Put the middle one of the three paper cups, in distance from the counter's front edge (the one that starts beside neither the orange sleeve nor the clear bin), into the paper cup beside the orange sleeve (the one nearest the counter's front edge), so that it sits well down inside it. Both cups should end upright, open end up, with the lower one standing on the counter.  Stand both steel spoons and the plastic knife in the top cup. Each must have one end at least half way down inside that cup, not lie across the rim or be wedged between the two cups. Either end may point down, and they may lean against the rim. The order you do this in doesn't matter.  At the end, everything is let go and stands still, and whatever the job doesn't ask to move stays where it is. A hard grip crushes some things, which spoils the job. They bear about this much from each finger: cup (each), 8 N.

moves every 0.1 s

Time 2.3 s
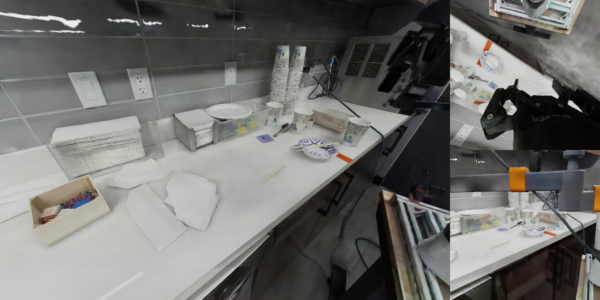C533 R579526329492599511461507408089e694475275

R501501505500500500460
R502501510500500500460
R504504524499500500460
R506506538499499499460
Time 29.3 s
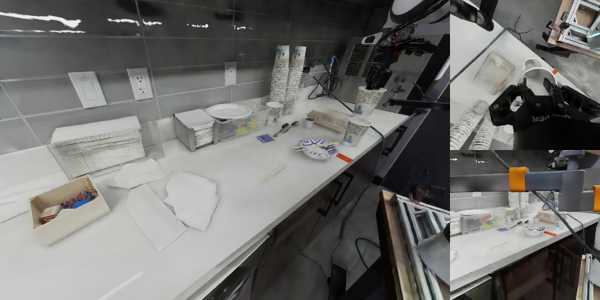C533 R649547421501600498466499406050e663459304

R505497494501497501500
R503496498
R503496499
R503495500
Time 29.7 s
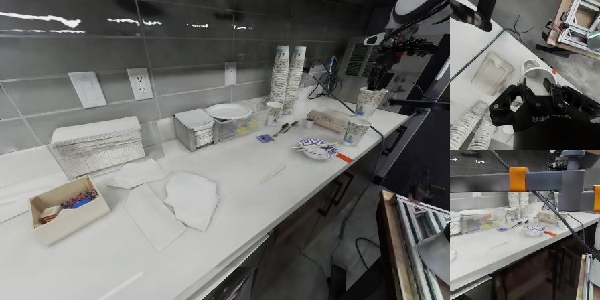C533 R649547420501600498467498406050e664459303

R503495500
R503495500
R502496500
R501497500
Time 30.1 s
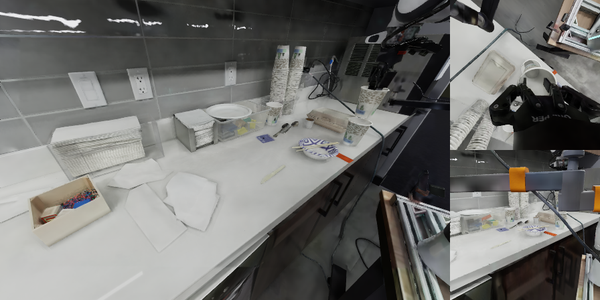C533 R650546420500600499468499405050e664459302

R500499499
hold
hold
hold
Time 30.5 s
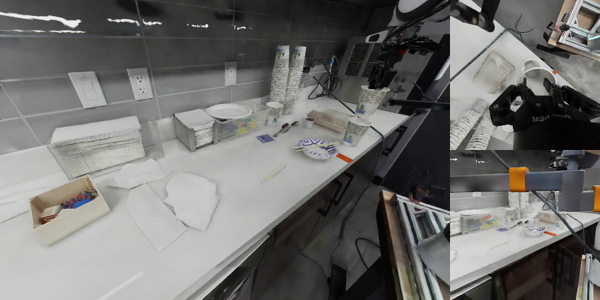C533 R650546420500600499468500405050e664459302

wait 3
R500502500
R500504500
R500511500
R500518500
R500529501
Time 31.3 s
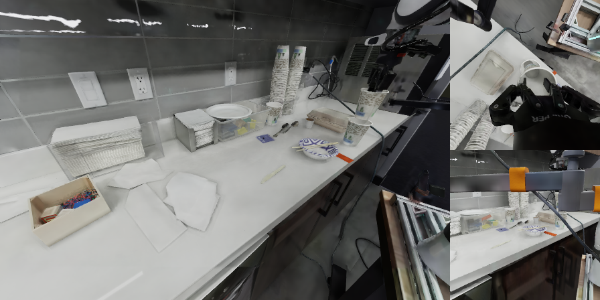C533 R649549419500600499469499405050e664459302

R500537501
R500543502
R500545502
R500534503
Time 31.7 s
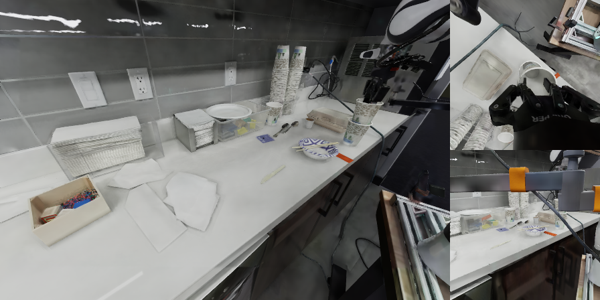C533 R649560418501600499469499405050e663459304

R500530503
R500526504
R499524504
R499522504
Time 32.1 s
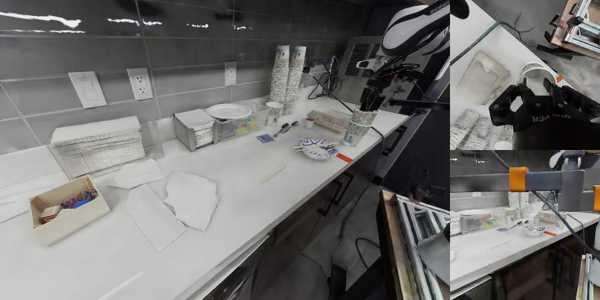C533 R649567418502600499469500405050e661459306

R498519504
R498516504
R498514504
R497514504
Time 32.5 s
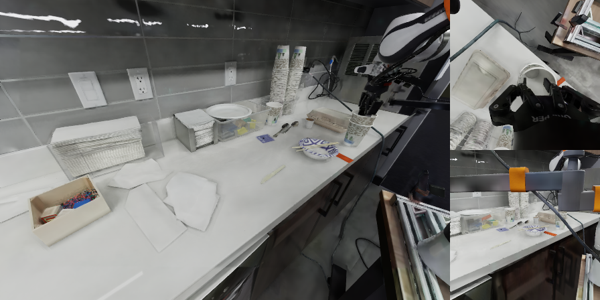C533 R649571418502600499469500405050e660459308

R497513504
R497512505
R497511505
R497508505
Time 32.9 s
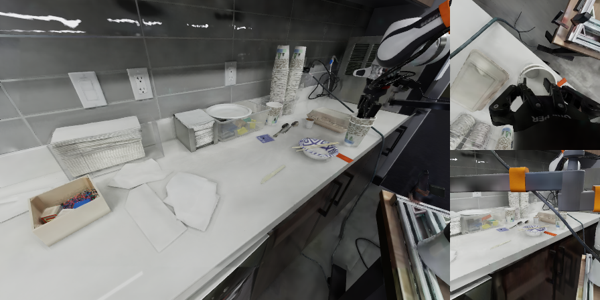C533 R649574418502600499469500405050e659459309

R497506505
R497504505500501502484
R497503504500501503484
R497503504500501503486
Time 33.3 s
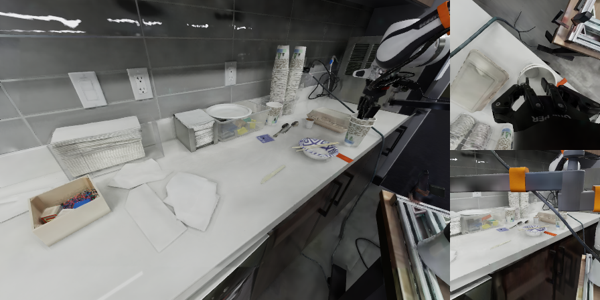C533 R649575418502600499469500405036e659459309

R497503504
R498503504
R500500500
R500500500
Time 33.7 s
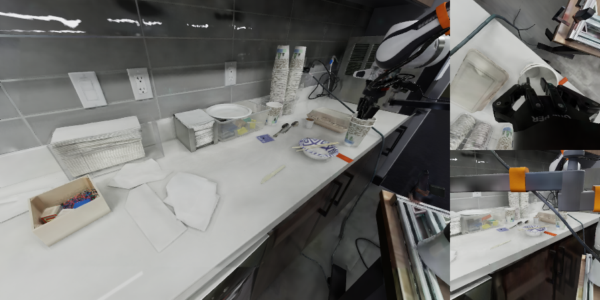C533 R649575418500600499468499405034e659459310

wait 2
R500495500
R500492500
R500483500
R500474500
R497463499500499499500
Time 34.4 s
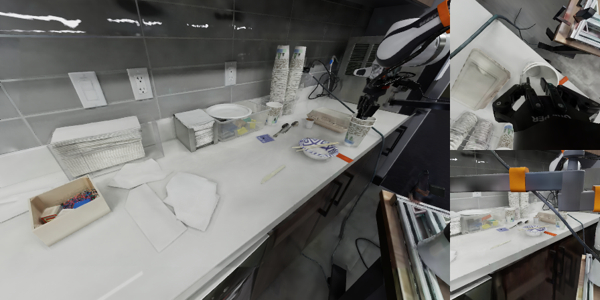C533 R649573419499600500468500405034e659459309

R495455497499498498500
R486458497500494495506
R478463498501491491506
R464479500502486487506
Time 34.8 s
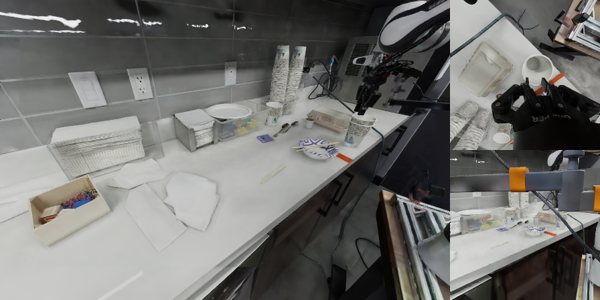C533 R643563421502600502476503403039e660459307

R455492503503482484500
R448506505504479481500
R445516509505478479500
R443523514506477478500
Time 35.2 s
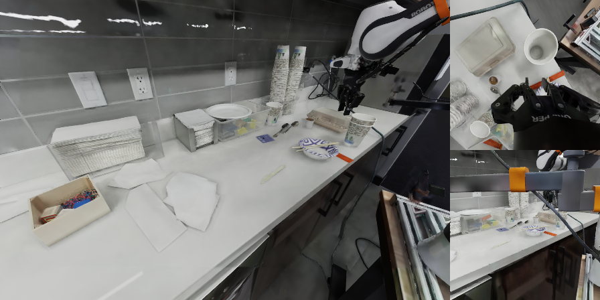C533 R626565421516598509501508400040e655459309

R442527518507476478500
R442528521507476478500
R442527522508476479500
R441526523508476479500
